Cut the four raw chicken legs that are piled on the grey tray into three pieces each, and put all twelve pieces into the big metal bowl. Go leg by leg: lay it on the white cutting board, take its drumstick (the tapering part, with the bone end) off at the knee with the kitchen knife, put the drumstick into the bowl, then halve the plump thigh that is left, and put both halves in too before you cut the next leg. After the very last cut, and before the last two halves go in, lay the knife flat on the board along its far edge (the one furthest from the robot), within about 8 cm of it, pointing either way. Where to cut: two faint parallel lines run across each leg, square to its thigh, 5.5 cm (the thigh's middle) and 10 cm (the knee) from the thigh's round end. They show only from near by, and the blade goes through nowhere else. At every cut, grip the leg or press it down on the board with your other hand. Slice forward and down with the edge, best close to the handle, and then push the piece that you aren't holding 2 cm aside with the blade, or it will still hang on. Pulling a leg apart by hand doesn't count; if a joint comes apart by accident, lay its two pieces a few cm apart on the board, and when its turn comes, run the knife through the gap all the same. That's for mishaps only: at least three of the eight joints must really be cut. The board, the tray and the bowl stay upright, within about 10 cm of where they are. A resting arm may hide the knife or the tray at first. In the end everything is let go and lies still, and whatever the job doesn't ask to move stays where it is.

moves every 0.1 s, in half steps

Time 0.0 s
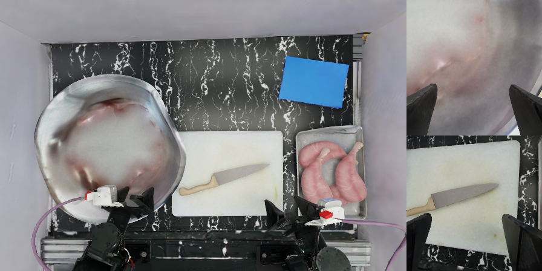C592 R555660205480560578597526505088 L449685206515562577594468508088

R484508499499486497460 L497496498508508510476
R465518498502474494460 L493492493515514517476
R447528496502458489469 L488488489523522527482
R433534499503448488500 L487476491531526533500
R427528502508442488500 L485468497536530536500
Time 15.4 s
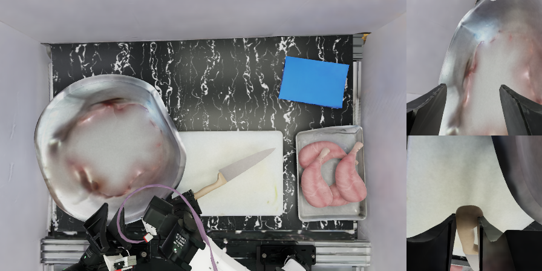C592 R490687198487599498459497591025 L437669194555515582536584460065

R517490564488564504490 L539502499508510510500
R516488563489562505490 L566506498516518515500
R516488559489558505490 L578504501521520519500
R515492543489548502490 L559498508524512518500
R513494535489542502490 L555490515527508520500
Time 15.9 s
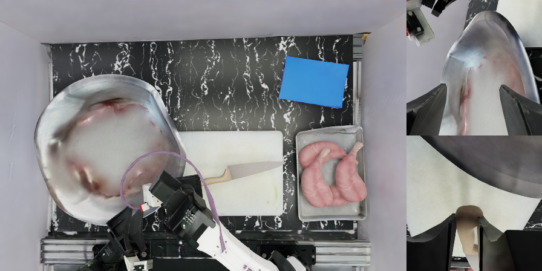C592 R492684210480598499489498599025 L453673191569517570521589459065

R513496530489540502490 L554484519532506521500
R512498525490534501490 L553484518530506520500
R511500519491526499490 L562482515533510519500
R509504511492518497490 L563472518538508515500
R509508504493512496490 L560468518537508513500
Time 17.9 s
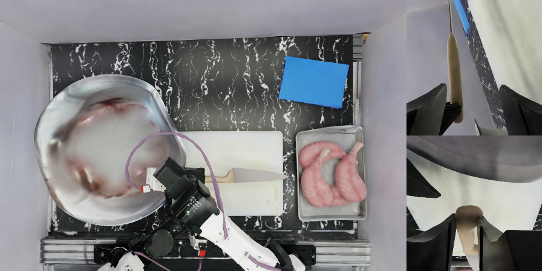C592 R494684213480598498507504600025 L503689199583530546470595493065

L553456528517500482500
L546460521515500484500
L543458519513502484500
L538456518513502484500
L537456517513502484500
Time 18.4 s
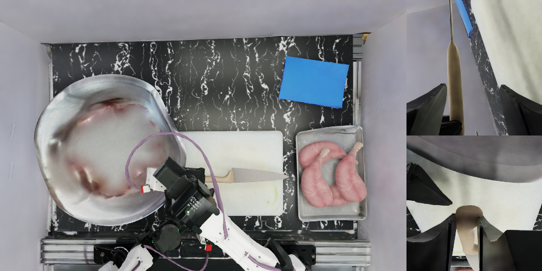C592 R494684213480598498507504600025 L508690202584528547472596494065

L536462514512502486500
L536466514511502488500
L533462512511502488500
L529458510512502486500
L524458507512502486500
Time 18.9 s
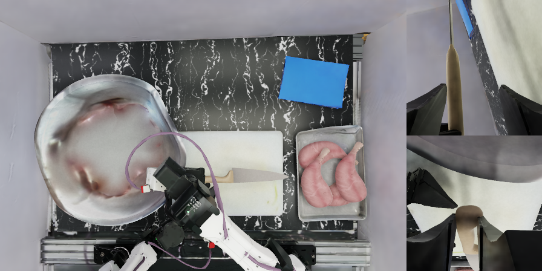C592 R494684213480598498507504600025 L510691203584527547472596494065

L523460505511502488500
L521460504511502488500
L521460504511502488500
L519464503509502489500
L513476502507500493500
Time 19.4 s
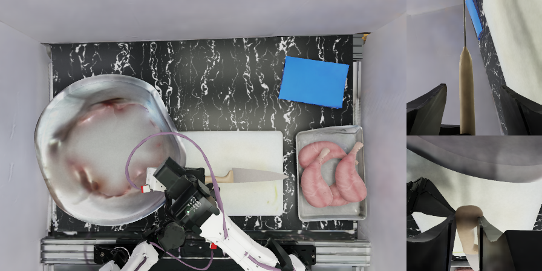C592 R494684213480598498507504600025 L512686204585522547476597498065

L504490501
hold
L497504501
L497504501
L497504501
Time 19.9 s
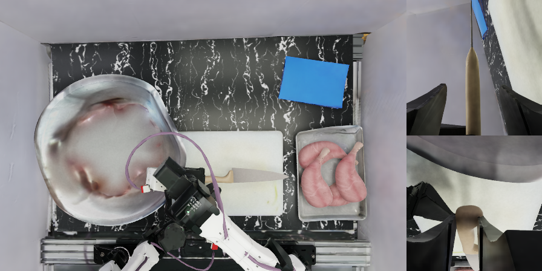C592 R494684213480598498507504600025 L513685204585520548478597500065

L498504499
L498504499
L498504499
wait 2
L498504499
L507504507
L515506517
L524506525
L529506532498500499500
L529506529
L528504530
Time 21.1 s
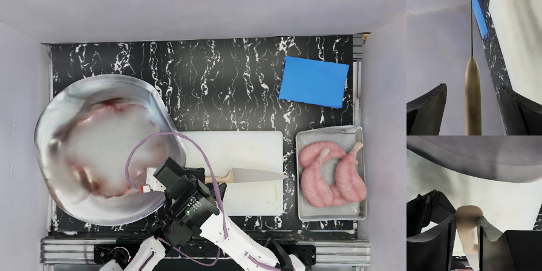C592 R494684213480598498507504600025 L518686208585520548478597500065

L518502524
L515502524498498499500
L512504522
L514508522
L511506519
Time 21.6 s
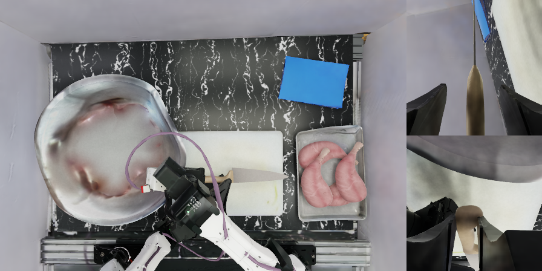C592 R494684213480598498507504600025 L521686211585519549478598500065

L508504520
L508504520
L509506523
L508508520
L504508515
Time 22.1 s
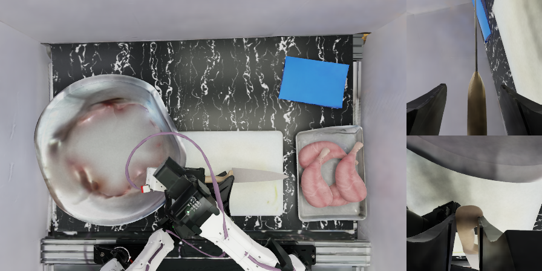C592 R494684213480598498507504600025 L523686213585519549478598500065

L501506510
L499504509
L499502509
L499502509
L500502507
L501504503
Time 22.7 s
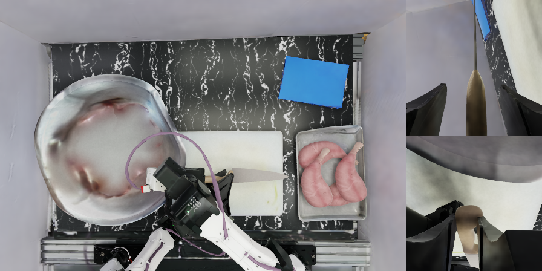C592 R494684213480598498507504600025 L523686215585519550478598500065

L503504499
L502504497
hold
hold
hold
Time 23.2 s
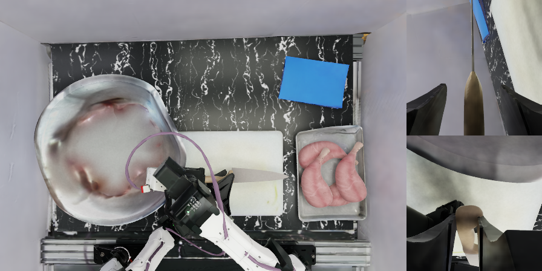C592 R494684213480598498507504600025 L523687214585520549478597499065

hold
L500498500499498497460
L500498500501500498460
L500498500501500498460
L500496500501500498474
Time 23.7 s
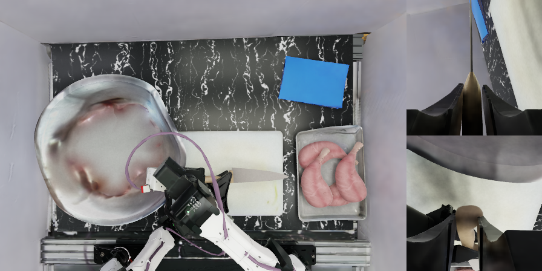C592 R494684213480598498507504600025 L523688214585520549478597498021

L500496500501500498478
L500496500501500498482
L500496500501500498482
L500496500501500498482
R500500500500500500524 L500496500
R500500500500500500524 L500496500
R500500500502500501523
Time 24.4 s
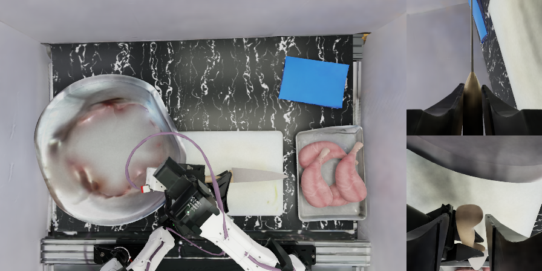C592 R494684213480598498507504600047 L523688214585521549478597498020

L500494500
L500490500
L500490500
R504500498 L500490500
R506476499 L500490500
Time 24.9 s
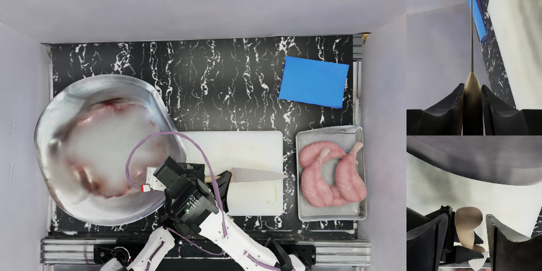C592 R493685213480598497507504600048 L523688214585521549478597498020

R506450499 L500492500
R512418501507500507500 L500492500
R521410497512500511500 L500492500
R534434489506502506500 L500492500
R564446487502512501500 L500494500
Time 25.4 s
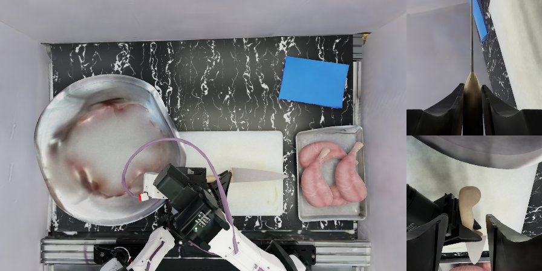C592 R494673213474596503506498600048 L523688214585520549478598498020

R580444495502522501500 L500494500
R599458496498530499500 L500496500
R599468503497536498500 L494496491495496497490
R597480502494538494500 L486498481490490493490
R594486502493538493500 L481498471485486490490
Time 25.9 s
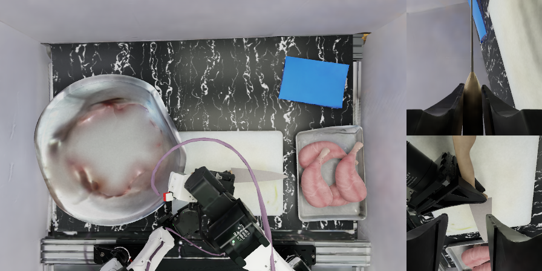C592 R511665212476597505521500598048 L522689214584521549479598496020

R569494500493530493500 L481494478487486491490
R574498496491530492500 L483486472484484487490
R582500492489532491500 L480482472481480485490
R600504487487536487500 L471488464475476483490
R580500491491532489500 L476492472480480487490
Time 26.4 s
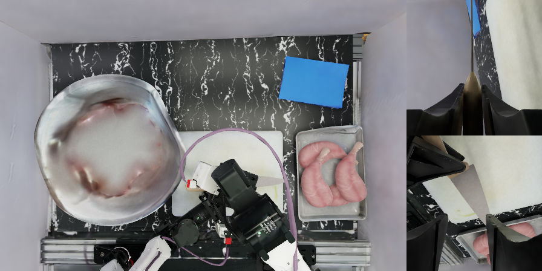C592 R526666212481598504537503593048 L520687207582520553486598486020

R580504491494532491540 L473498472477480487490
R580512488494530494540 L470506473474478488490
R594522485494534494529 L466510465472474488490
R573510498499530497500 L474508471477480492490
R569512505504530498500 L471508471475478491490
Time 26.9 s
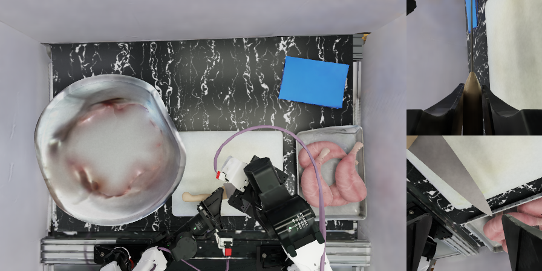C592 R541668209485599503552505585088 L517686201580519557496597474020

R566518505504530498500 L466514472472476491490
R584530500499534497500 L460520466469474492490
R567520504499528497500 L467518471474478495490
R568518506502528497500 L467518471474478495490
R567520504502528497500 L464522471473476494490
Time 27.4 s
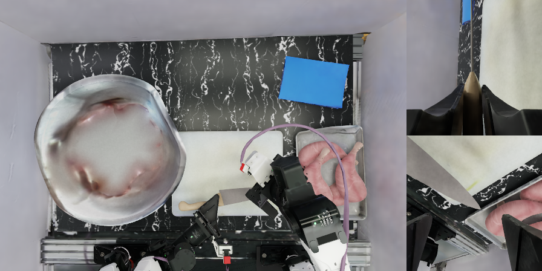C592 R553672209487599505564505577088 L513685196576520562506593463020

R583530498501532496500 L459526464470474495490
R571520501501528496500 L465524470475478498490
R570520503501528496500 L464524471473476497490
R570522503501528496500 L459526471473474497490
R586530497498532496500 L454528465470472495490
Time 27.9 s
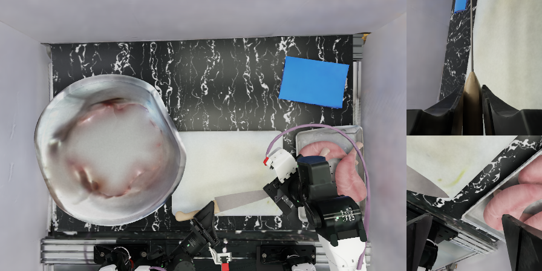C592 R567677208489599506576504565088 L510685190572523566516586452020

R572522497498528496500 L462526470475478498490
R570520499501526496500 L458528472475476498490
R570522499501524496500 L457530471474476500490
R584528496501528496500 L454530465471474497490
R572522497499524494500 L461528469476478501490
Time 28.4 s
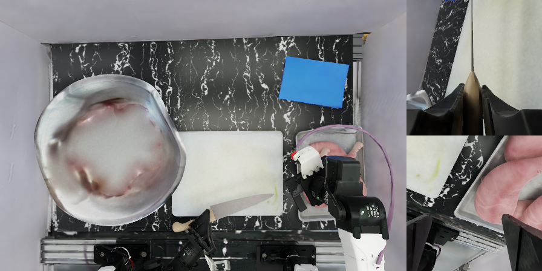C592 R581681207492599507587504549088 L507684184568527568527577442020

R568530499499522494500 L455530470476476501490
R565538500499522494500 L452534468473472501490
R572546497498526496500 L451530462471472500490
R570548496498526496500 L446524455467468495490
R558550500498522496500 L443520452465464491490
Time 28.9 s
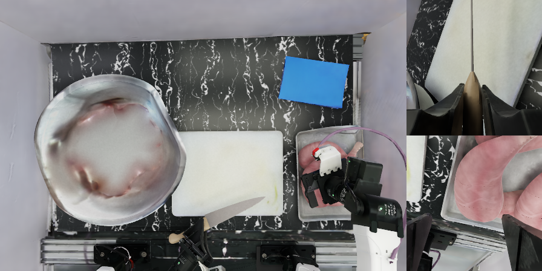C592 R593687206495599509593502535088 L501687176564534569537565433020

R534540503497514498500 L440518446462460489490
R519530503494508498500 L440514446460458488490
R512520503494506498500 L437512446460456488490
R510518499494506498500 L431514449459454490490
R508516498494504498500 L428514450461452491490
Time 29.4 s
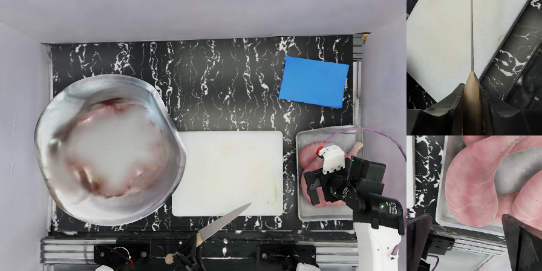C592 R595689207496599510594501533088 L496688163558546567555539426020

R507516497493504500500 L425514450462452492490
R506514494493504500500 L424512452465452491490
R505510496494504501500 L422510458468454493490
R505504496 L431506478481460497490
L434502487487464498490
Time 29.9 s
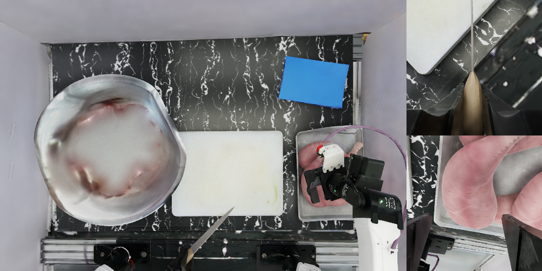C592 R596691206496600508595502532088 L489690151551558563571513430020

L442500493491468499490
L448496492493472500490
L453492495496476499490
L458490501501480503490
L459492504502482504490
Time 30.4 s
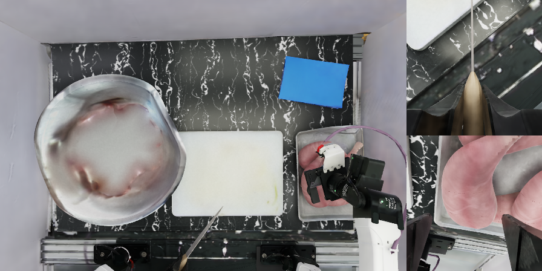C592 R596691206496600508595502531088 L485691146547563562579502438020

L462492503504484505490
L463492502504486505490
L463494502503486507490
L465494506504488508490
L468494512508490510490
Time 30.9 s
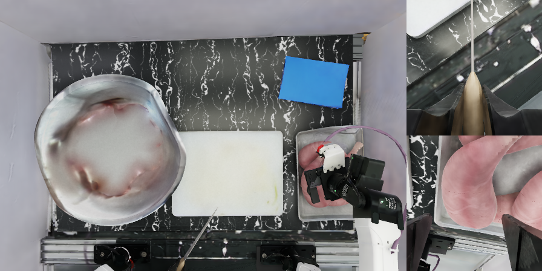C592 R596691206496600508595502531088 L483691144546565561582495443020

L470494513509494511490
L471494515511496512490
L474494514511498512490
L474494514513498513490
L476494515513498513490
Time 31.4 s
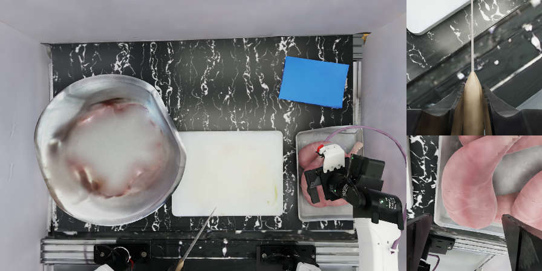C592 R596691206496600508595502531088 L482690143545565561583495444020

L477498516512498511490
L479500517512498511490
L483502518511498509490
L488502514508498506490
L494502508505500503490
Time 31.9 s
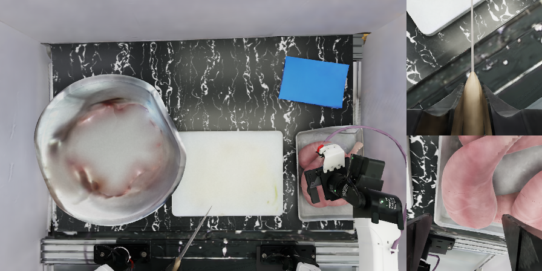C592 R596691206496600508595502531088 L480690145542565564583500445020

L498502503
hold
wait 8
R498514499
R498530499
R497546501
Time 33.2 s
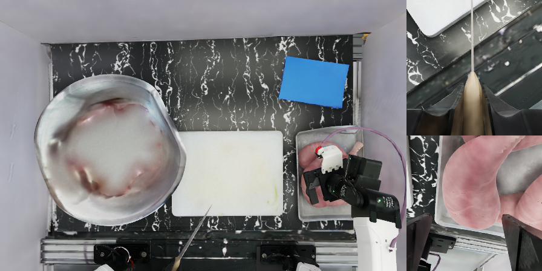C592 R596694204495600505595503531088 L479690145542564564583501445020

R501550510
R501536520507498497500
R502534523507498497500
R502532523507498497500
R501532520507498497500
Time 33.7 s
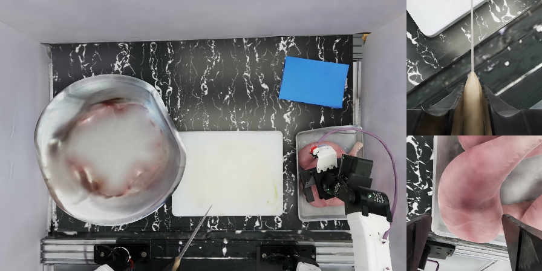C592 R596700204495600505595503531088 L479690145542564564583501445020

R501530517507498497500
R500524519507498497500
R500522519507498497500
R500522519506498499500
R499526516
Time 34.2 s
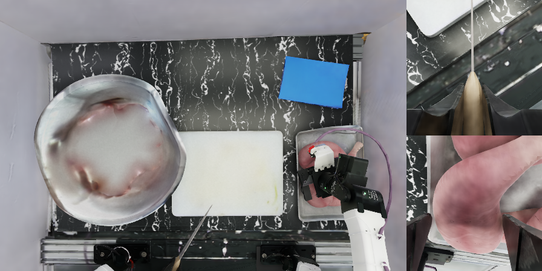C592 R596704204496600505595503531088 L479690145542564564583501445020

R499522516
R497516515
R499508516506498499500
R497506515506498499500
R498506513
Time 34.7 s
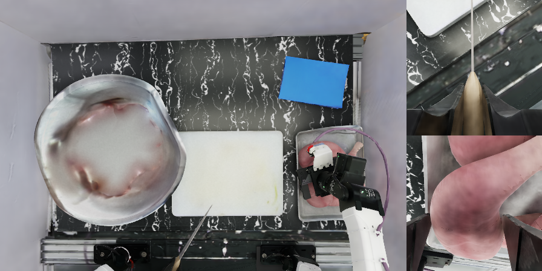C592 R597706205496600506595502531088 L479690145542564564583501445020

R497506512
R498504511
R498504506
R498502506
R498502506
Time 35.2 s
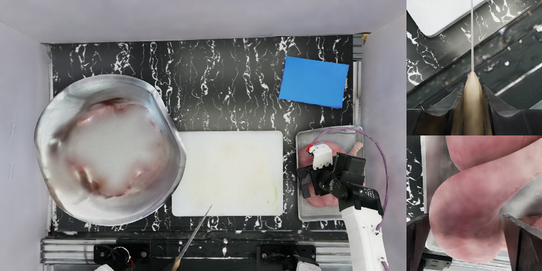C592 R597707206496600507595502531088 L479690145542564564583501445020

R499500504
hold
hold
hold
R500498500500500500460
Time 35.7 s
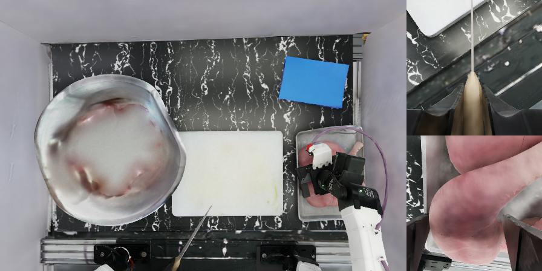C592 R596707206496600507595502531084 L479690145542564564583501445020

R500498500500500500460
R503498499501500498460
R502498501500500500460
R502498501500500500460
R502476501
R502454501
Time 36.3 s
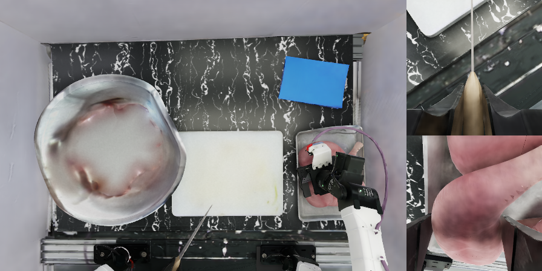C592 R596707206496600507595502531080 L479690145542564564583501445020

R499416502
R497380505
R469384503503486499490
R438404495503474499490
R409438485500462500490
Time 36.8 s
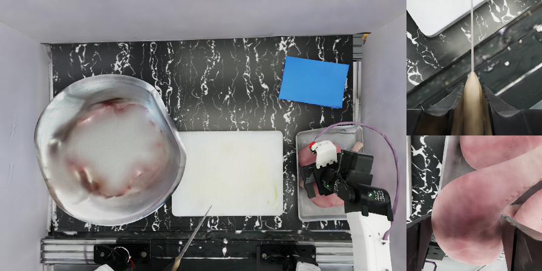C592 R592694209496600508593501538080 L479690145542564564583501445020

R399458486497458501490
R416468492500464500490
R423474497502466501490
R421474500504464501490
R425476501504466501490
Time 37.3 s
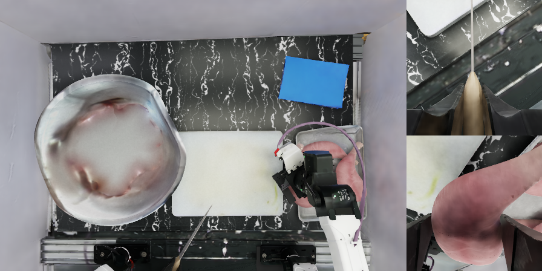C592 R574694208495600504581502559080 L479690145542564564583501445020

R418478504504464501490
R419478506504464501490
R426480511505466503490
R419482514503464502490
R417486512503462502490
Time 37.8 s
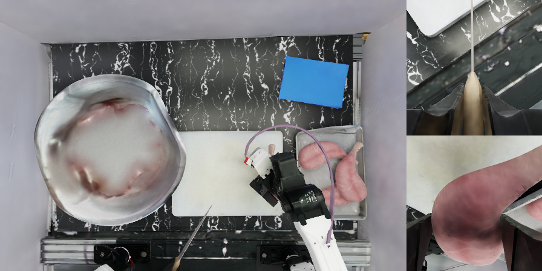C592 R559694208494600503566502576080 L479690145542564564583501445020

R423486511502464501490
R421498510503460502490
R423508511503458502490
R439508512503466502490
R447522515505466503490
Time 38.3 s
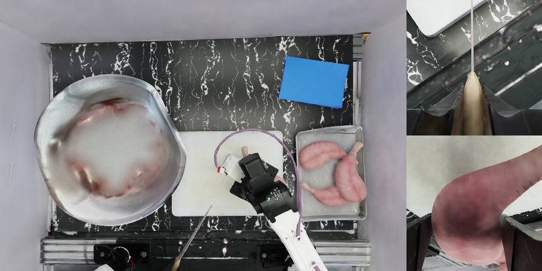C592 R545698208494600499546503589080 L479690145542564564583501445020

R461526520507470504490
R468530520507470504490
R478534512504478505490
R486536503501484503490
R491530499501490503490
